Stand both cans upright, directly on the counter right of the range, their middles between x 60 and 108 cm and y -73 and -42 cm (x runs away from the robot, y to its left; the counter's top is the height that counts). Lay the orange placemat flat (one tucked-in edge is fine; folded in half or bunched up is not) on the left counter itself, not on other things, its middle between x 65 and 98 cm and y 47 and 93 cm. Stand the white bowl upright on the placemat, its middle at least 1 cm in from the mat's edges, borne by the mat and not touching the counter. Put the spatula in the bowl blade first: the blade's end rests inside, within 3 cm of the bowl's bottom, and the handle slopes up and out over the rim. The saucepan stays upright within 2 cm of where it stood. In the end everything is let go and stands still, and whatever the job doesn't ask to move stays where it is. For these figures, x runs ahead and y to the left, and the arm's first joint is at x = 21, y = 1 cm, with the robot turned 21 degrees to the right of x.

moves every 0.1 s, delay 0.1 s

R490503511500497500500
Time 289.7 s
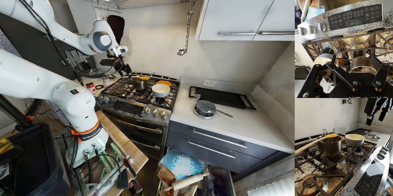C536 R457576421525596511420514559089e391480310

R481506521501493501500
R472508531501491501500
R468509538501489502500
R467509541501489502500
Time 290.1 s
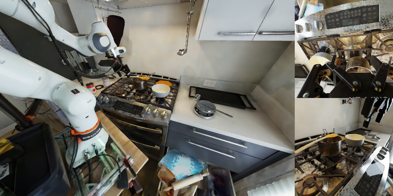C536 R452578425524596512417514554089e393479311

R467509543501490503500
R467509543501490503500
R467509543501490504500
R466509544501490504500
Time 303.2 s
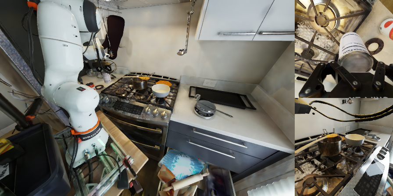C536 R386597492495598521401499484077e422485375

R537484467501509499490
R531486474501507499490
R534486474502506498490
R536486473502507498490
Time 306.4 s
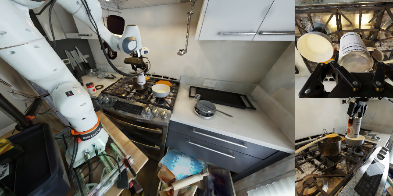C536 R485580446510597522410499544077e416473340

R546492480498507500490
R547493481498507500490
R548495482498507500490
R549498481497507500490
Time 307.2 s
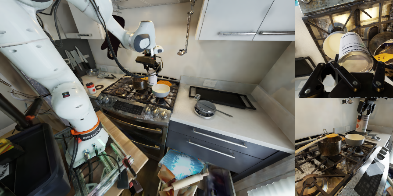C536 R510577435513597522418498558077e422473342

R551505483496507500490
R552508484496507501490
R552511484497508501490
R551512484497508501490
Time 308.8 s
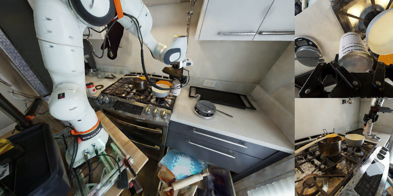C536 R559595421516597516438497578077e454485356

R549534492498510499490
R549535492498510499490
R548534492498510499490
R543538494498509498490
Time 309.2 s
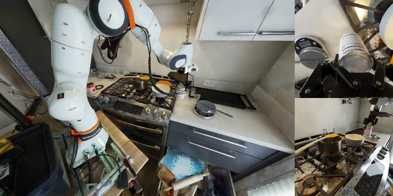C536 R570604419517597514444498583077e463492359

R536539495498508498490
R529538496498507499490
R524534497498506499490
R520524497499505499490
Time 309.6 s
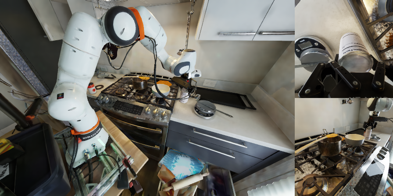C536 R578614418518598513449498586077e470499362

R516520497499504498490
R512517496499503498490
R509516496499503499490
R507516497499503499490
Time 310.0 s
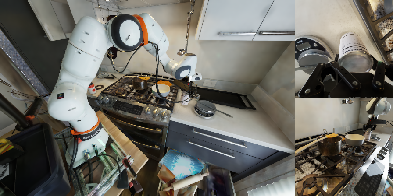C536 R581619418518597513450498586077e473503364

R507516497499503499490
R507516497499503499490
R507516497
R506515497
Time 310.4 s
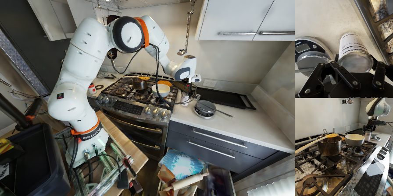C536 R581622418519597512450498586077e474505364

R506512497
R506509498
R506507498499503499514
R506506498499503499512
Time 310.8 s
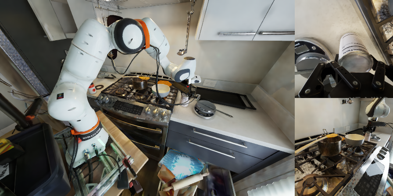C536 R581624418519597512450499586077e474506365

R506506498499502499512
R504507497499502500506
R501510495
R500512495
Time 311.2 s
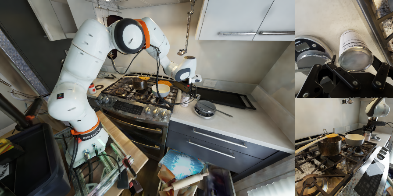C536 R582622419520597513451499587089e475506365

R500510497
R500506499
R501501501
hold
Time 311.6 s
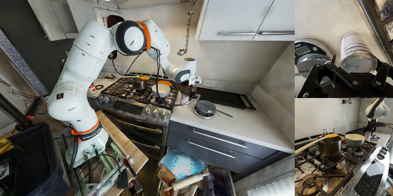C536 R582625417519598511452500587089e475507365

R500497501
R499498501
hold
hold
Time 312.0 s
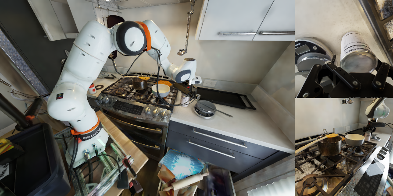C536 R583625418519597511451499587089e475507364

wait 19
R494476497
R489454495
R482443504501499501490
R475440513502497501490
R472460525503495502481
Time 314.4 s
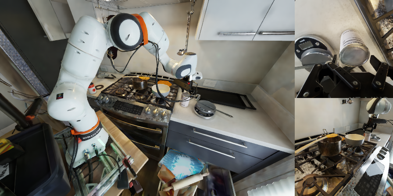C536 R581614418520597512451499587083e472502363

R472481534504494503489
R475499540505493504481
R478508543505493504490
R482511544506493504482
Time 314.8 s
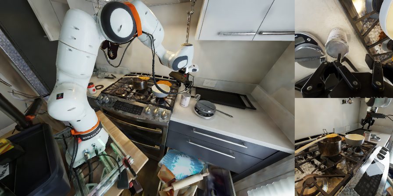C536 R572605428517597517446495584062e467496362

R484511545506492504491
R487511546507492504490
R489510548507492503500
R491510550507492503500
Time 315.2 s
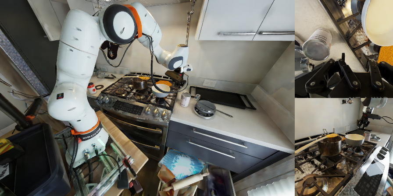C536 R564607439512597522441489580047e466497364

R493510551507492503500
R494510552507492504500
R494510552507492504500
R499509539506494503500
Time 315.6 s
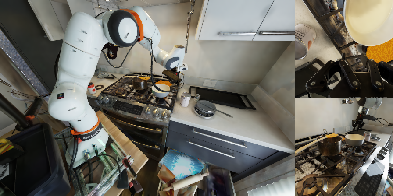C536 R558608452507596527436484575046e467499366

R500509537506495503500
R501508534505495503500
R500507534505495503500
R503507528505496503500
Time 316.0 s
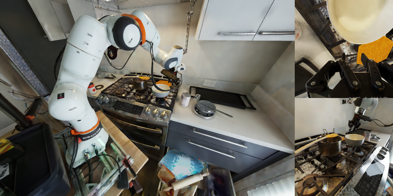C536 R554609461504595530432480571046e469502368

R503507526505497503500
R504507523504497502500
R504507523504497502500
R503506522504497502500
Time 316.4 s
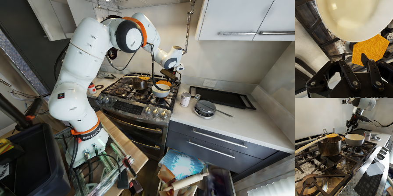C536 R553610466502595532431478569046e470504370

R503506521504497502500
R504506519504497502500
R504506519503497502500
R504506518503498502500
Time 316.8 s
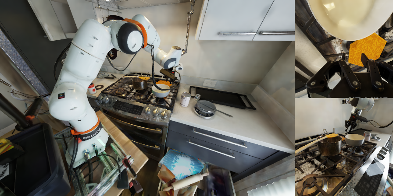C536 R551610469500594533430476567046e470505371

R505506516503498502500
R506506514503498502500
R507506511503499502500
R507505510503499502500
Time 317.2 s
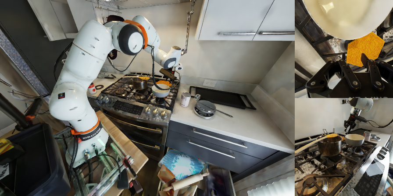C536 R551610471499594534429476566046e470506372

R507505510503499502500
R507505509503499501500
R507504508
R506503506
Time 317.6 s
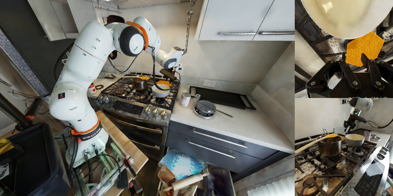C536 R551611472498594535429474566046e471508372

R505500505
R503498503
R501498501
R499498499
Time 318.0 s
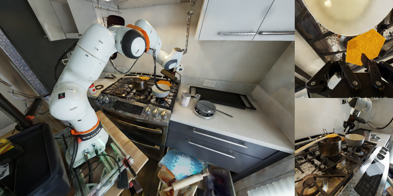C536 R552612474498593537429473565046e472510373

R499499498
R499500497
R499500497
R499500497
R499499497
R499499498
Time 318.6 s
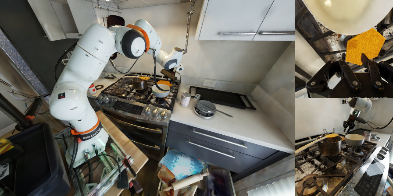C536 R553612474498593537429473565046e472510373

R498499498
R498499498
R498499498
R498499498
R498499498
R498499498
R498499498
R499500498
R499500499
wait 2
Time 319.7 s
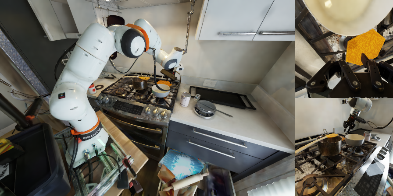C536 R552612473498593536429473565046e472509373

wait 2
R500511504
R499522508500501500500
R499532512
R501539517
R505542520501503499500
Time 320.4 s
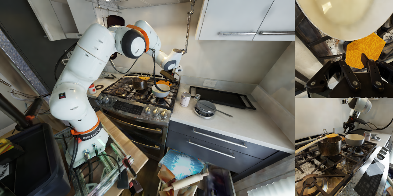C536 R550616473496594535429473565046e472511374

R508542522502503499500
R511535522502503498500
R513529521502503498500
R514520518502503498500
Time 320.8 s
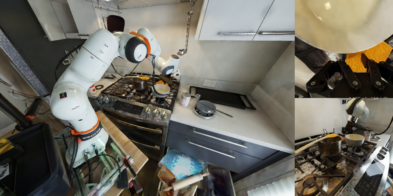C536 R548627476496594534429473565046e474516377

R514514515502503498500
R514509513502503498500
R513508512502503498500
R512507511502503498500
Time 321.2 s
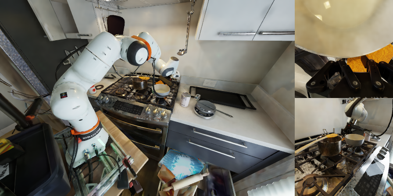C536 R548630478496594535429473565046e475519378

R511507511501502498500
R511506511501502498500
R511506510501502498500
R510504510501503498483
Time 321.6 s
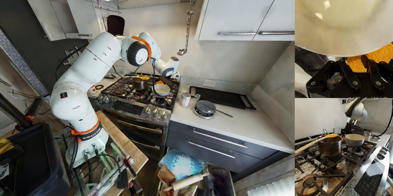C536 R549630478496594535429473565046e475520379

R510502509501503498483
R509500508501502498469
R509499507501502498478
R507501506501501499471
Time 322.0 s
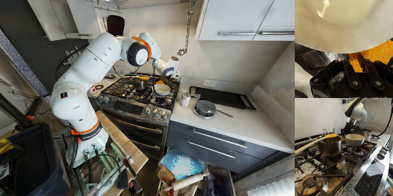C536 R549629479497593536430473565027e475520379

R507501505501501499476
R504504505500501499484
R503505504500501500486
R503505504500501500486
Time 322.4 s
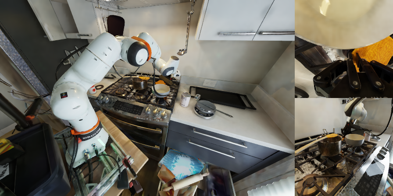C536 R550628480498593536430473566014e475520379

R503505505500501499486
R503505504
R503505504
R503505504
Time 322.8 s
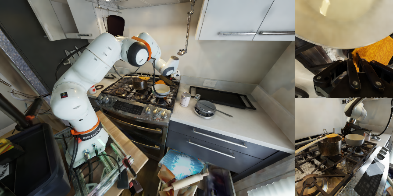C536 R550628480498593536430473566014e475520379

R503505504
R503498504
R503491504
R496473504502500501490
R489456504504499503490
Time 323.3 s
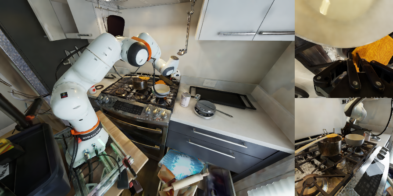C536 R551628480498593536430473566014e475520379

R481440503505498504490
R474429500505498506490
R469426496505498507490
R466427493505498507490
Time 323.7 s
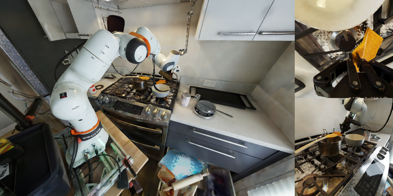C536 R549614484496591541430469564014e473515377

R464430490505497507490
R464432489505497507490
R471451488503497506490
R478470488502497504490
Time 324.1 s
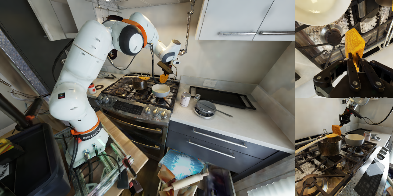C536 R542595486491589545431461562014e469506372

R484486488501498502490
R487494490
R489495491
R490493493
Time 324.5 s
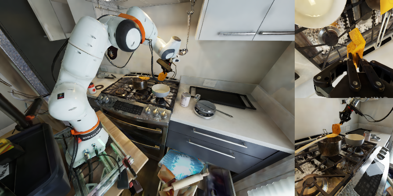C536 R539592484489588545432460561014e467502370

R493491493
R495492495
R497495497
R499498499
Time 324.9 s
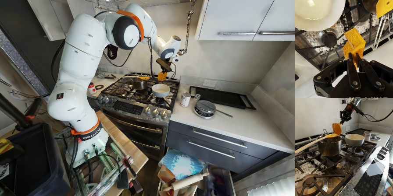C536 R538590483487588546432459560014e466500369

hold
R501502502
R502503502
R503502502
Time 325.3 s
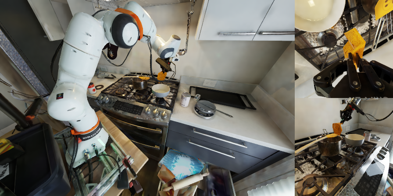C536 R537589482487588546431459560014e466499368

R503501503
R503501503
R502501503
R502502502
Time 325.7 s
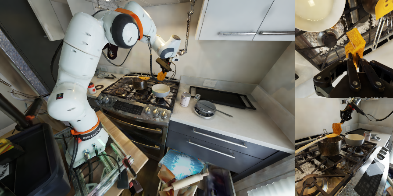C536 R537589482488588546431459560014e466499368

R502502502
R501502502
R501501502
R501500502
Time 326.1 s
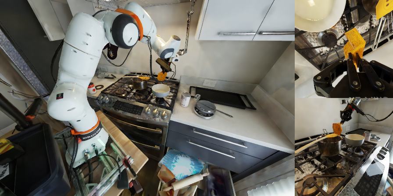C536 R537590482488588546431459560014e466499368

R501499502
R501498502
R501498502
R501499502
